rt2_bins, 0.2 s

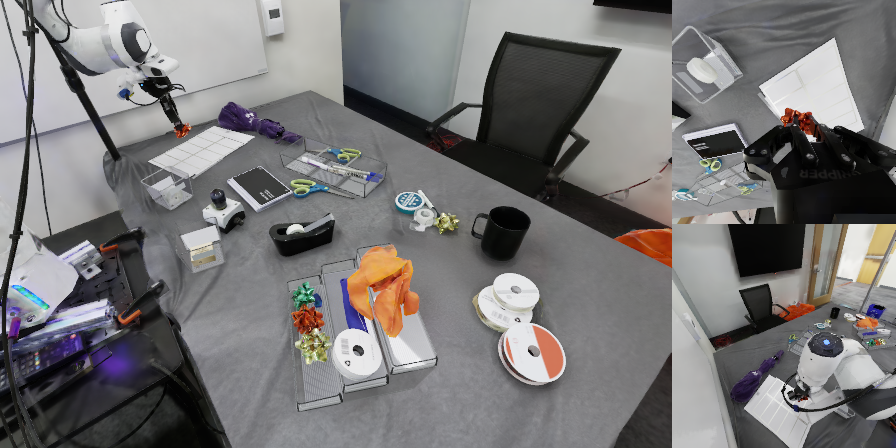R 434 424 139, 12 0 -99, 21 98 3, 24. Camera 262 -714 603, 41 62 -67, 81 -59 -5

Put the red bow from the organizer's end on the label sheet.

0 128 140 119 127 129 129 254
